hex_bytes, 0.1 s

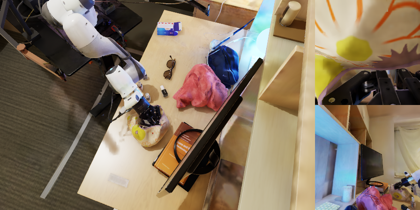R -3 1066 424, 60 56 -57, 63 10 77, 15. Camera 1138, -1 89 45, 100 1 0

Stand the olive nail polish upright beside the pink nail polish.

7FE8037ED7DB7D67D9FEF
